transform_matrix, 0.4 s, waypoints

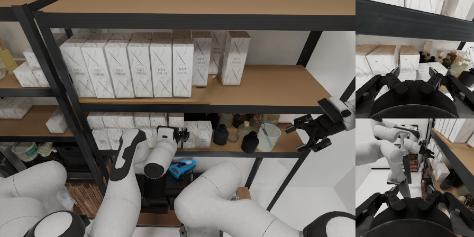R 180 -621 321, -1 77 -64, 100 0 -1, 85. L 384 -190 177, 93 -24 -27, -22 -97 9, 85. Camera -326 -200 869, 75 1 -66, 1 -100 0
right matrix: 0.004 1.000 -0.008 0.180 0.640 0.003 0.768 -0.621 0.768 -0.008 -0.640 0.321; gripper: 0.085
left matrix: 0.284 -0.221 0.933 0.384 0.019 -0.971 -0.236 -0.190 0.959 0.085 -0.271 0.177; gripper: 0.085

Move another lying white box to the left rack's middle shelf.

right matrix: 0.006 1.000 -0.008 0.180 0.640 0.003 0.768 -0.621 0.768 -0.010 -0.640 0.321
left matrix: 0.234 -0.231 0.945 0.405 -0.058 -0.973 -0.223 -0.184 0.971 -0.002 -0.241 0.159
